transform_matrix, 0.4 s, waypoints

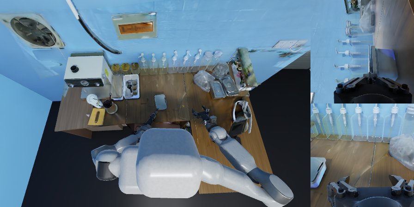R 416 -340 213, 79 21 -58, 25 -97 0, 89. L 446 -23 69, 87 -50 -3, -3 2 -100, 2. Camera 44 -6 1276, 35 1 -94, 1 -100 0
right matrix: 0.560 0.254 0.789 0.416 0.144 -0.967 0.209 -0.340 0.816 -0.004 -0.578 0.213; gripper: 0.089
left matrix: -0.497 -0.028 0.867 0.446 -0.868 0.018 -0.497 -0.023 -0.002 -0.999 -0.034 0.069; gripper: 0.002

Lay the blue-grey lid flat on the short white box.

left matrix: -0.488 -0.076 0.870 0.446 -0.873 0.047 -0.485 -0.021 -0.004 -0.996 -0.090 0.068; gripper: 0.015
